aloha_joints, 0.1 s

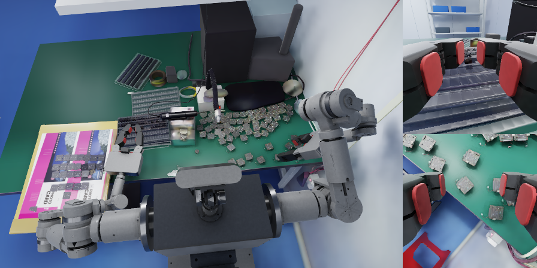R joints 30 97 22 108 -96 -83 45, 368 -462 110, 33 27 -90, 63 -78 -1, 106. L joints 60 43 6 -97 -107 -68 50, 612 364 95, 98 -18 -3, -18 -98 -5, 35. Camera -160 24 1284, 50 -3 -87, -10 -99 -2
[1.043, 0.750, 0.108, -1.695, -1.874, -1.189, 0.876, 0.33, 0.527, 1.684, 0.390, 1.892, -1.676, -1.442, 0.781, 1.00]

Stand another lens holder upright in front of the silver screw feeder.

[1.041, 0.766, 0.114, -1.660, -1.867, -1.187, 0.852, 0.39, 0.527, 1.684, 0.390, 1.892, -1.676, -1.442, 0.781, 1.00]
